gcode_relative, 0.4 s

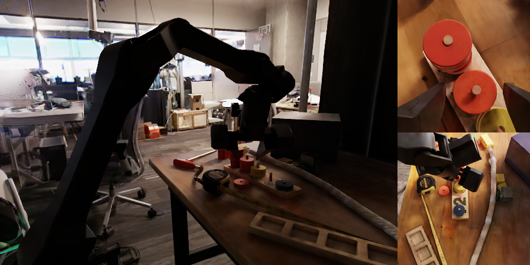R 466 123 52, 28 44 -85, 83 -56 -1, 47. Camera 26 -325 249, 54 82 -21, 83 -55 -2

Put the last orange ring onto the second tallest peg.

G91 G1 X0.2 Y-0.5 Z20.0 A-0.1 B0.0 C1.3 S47.7
